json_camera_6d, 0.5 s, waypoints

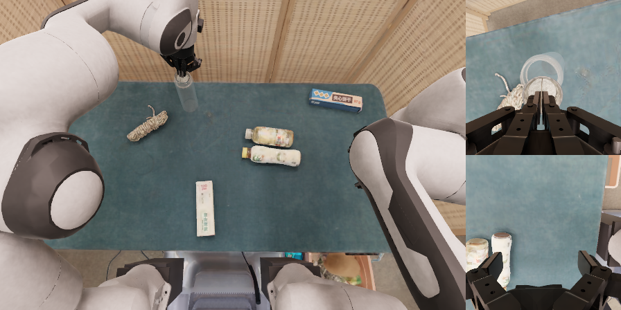R 311 31 595, -3 37 93, 1 93 -37, 85. L -168 -276 777, -18 29 94, 96 25 10, 2. Camera 877, 2 -35 -94
{"right": {"position": [0.311, 0.031, 0.595], "rotation": [1.000, -0.001, 0.031, 0.013, 0.930, -0.367], "gripper": 0.085}, "left": {"position": [-0.168, -0.276, 0.777], "rotation": [0.208, -0.923, 0.322, 0.962, 0.253, 0.103], "gripper": 0.002}}

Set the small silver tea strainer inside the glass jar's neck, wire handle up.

{"right": {"position": [0.311, 0.031, 0.595], "rotation": [0.999, -0.002, 0.032, 0.013, 0.930, -0.369], "gripper": 0.085}, "left": {"position": [-0.172, -0.290, 0.774], "rotation": [0.235, -0.910, 0.343, 0.954, 0.284, 0.097], "gripper": 0.000}}
